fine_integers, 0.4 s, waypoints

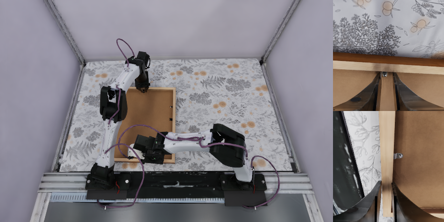R 96 86 24, -1 28 -96, 100 -2 -1, 15. L 508 172 25, 28 0 -96, 9 -100 2, 16. Camera -158 19 959, 49 2 -87, 1 -100 -2
9598,8620,2421,-20891,-20457,-2815,1517,50831,17217,2465,30954,1497,4400,1580

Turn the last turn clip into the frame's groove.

9293,8821,2425,-20965,-20428,-2779,0,50260,17083,5556,30766,1257,5233,1464
